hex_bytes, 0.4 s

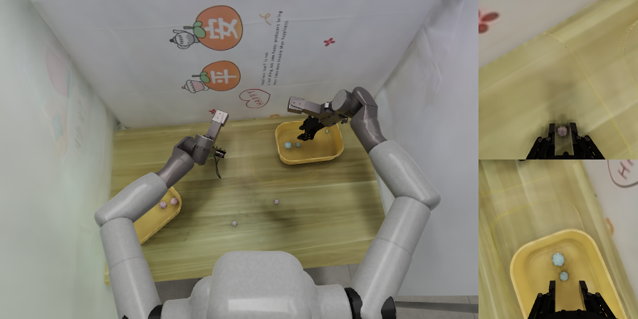R 207 1083 550, -40 91 10, 24 0 97, 33. L -105 1184 523, 17 91 37, 91 -1 -41, 20. Camera 1201, -2 92 38, 100 2 0

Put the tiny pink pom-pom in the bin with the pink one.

80080080080080080088081380F8027EC80D7F4FFF
